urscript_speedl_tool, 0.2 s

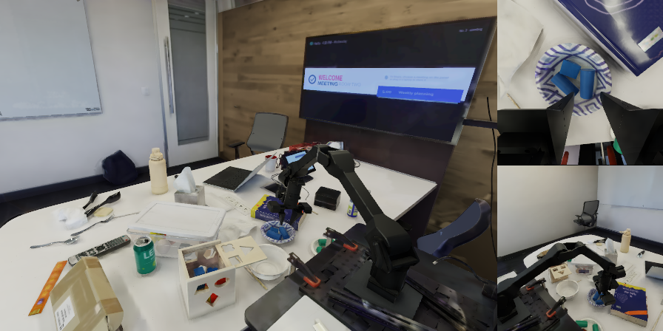R 184 586 888, -12 99 -7, 96 14 23, 40. Camera 659, 1 35 94, 100 -4 0

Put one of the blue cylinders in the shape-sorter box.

speedl(in_tool([0.009, 0.007, 0.101, 0.00, 0.00, 0.03]), a=5)
rq_move(137)
